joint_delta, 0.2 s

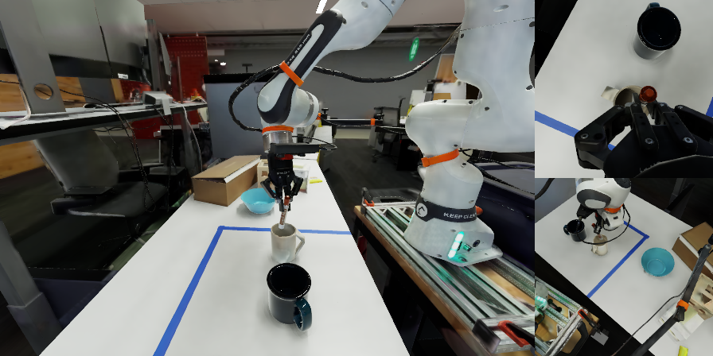R joints 39 10 -59 -140 37 126 24, 418 -76 185, -7 40 -92, 95 30 6, 17. Camera 498 482 496, -5 -93 -36, -100 6 -1

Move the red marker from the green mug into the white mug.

R452609562515611512412483
